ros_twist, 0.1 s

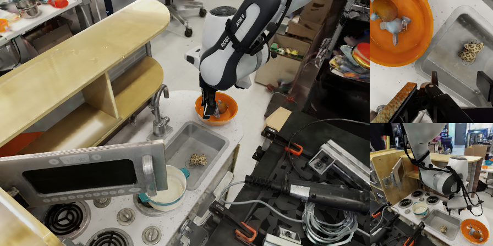R 587 -164 202, 7 3 -100, -65 76 -2, 55. Camera 236 403 867, 41 -53 -74, -79 -61 0

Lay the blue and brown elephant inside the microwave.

twist: {linear: {x: 0.009, y: -0.100, z: -0.052}, angular: {x: -0.01, y: 0.04, z: 0.21}}
gripper: {position: 0.054}
